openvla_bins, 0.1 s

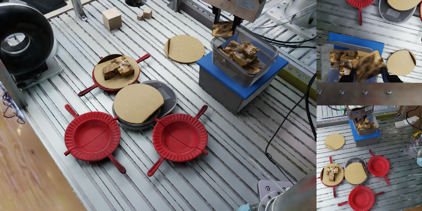R 180 -214 727, -2 58 81, -80 -50 33, 41. Camera 729, 2 -59 -81

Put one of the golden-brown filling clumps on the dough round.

130 129 130 128 127 127 0
